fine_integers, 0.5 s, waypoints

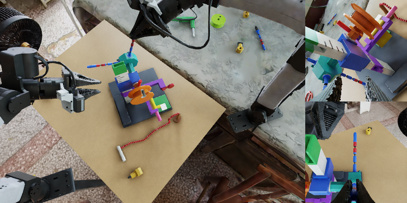R 288 -45 283, -2 87 -50, 100 3 2, 7. L 207 105 208, -4 -89 -44, -59 38 -71, 28. Camera -83 15 709, 36 -10 -93, -32 -95 -2
28824,-4490,28340,-15527,-16137,-9158,739,20678,10550,20787,7218,-22898,13987,2794

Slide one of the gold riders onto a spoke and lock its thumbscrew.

28825,-4489,28344,-15524,-16143,-9183,458,13844,8589,15324,11791,-22198,9890,2808
